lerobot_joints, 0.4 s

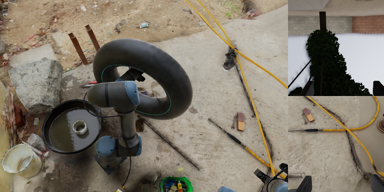R joints -73 -55 -111 -77 82 14, 379 -385 557, 50 -1 -87, 0 -100 1, 88. L joints -39 -103 -128 62 40 -188, 573 494 538, 99 2 10, -3 100 1, 88. Camera -149 -153 1523, 39 40 -83, 72 -70 0
{"right_j1.pos": -73.3, "right_j2.pos": -54.7, "right_j3.pos": -110.7, "right_j4.pos": -77.5, "right_j5.pos": 82.3, "right_j6.pos": 14.3, "right_grip.pos": 100, "left_j1.pos": -38.9, "left_j2.pos": -103.4, "left_j3.pos": -127.5, "left_j4.pos": 62.3, "left_j5.pos": 39.8, "left_j6.pos": -188.5, "left_grip.pos": 100}

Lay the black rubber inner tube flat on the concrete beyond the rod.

{"right_j1.pos": -73.3, "right_j2.pos": -54.7, "right_j3.pos": -110.7, "right_j4.pos": -77.5, "right_j5.pos": 82.3, "right_j6.pos": 14.3, "right_grip.pos": 100, "left_j1.pos": -40.0, "left_j2.pos": -104.2, "left_j3.pos": -127.9, "left_j4.pos": 62.8, "left_j5.pos": 40.9, "left_j6.pos": -188.2, "left_grip.pos": 100}
